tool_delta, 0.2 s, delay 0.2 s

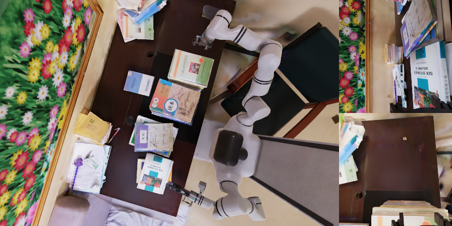R 169 981 416, -5 99 17, 96 9 -25, 64. L 3 1221 -366, -89 23 38, 21 97 -9, 63. Camera 1369, 0 100 6, 100 0 0

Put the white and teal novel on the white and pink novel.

R500500500500500500500 L499504499499500500501
